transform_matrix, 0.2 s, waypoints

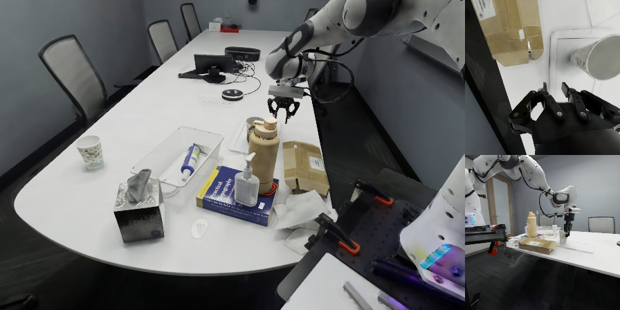R 640 -350 110, -3 2 -100, 88 47 -2, 44. Camera 91 543 641, 56 -59 -58, -71 -70 3
matrix: -0.471 0.881 -0.035 0.640 0.881 0.472 0.017 -0.350 0.032 -0.023 -0.999 0.110; gripper: 0.044

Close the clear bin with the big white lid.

matrix: -0.501 0.865 -0.013 0.657 0.865 0.501 0.002 -0.361 0.008 -0.011 -1.000 0.056; gripper: 0.043
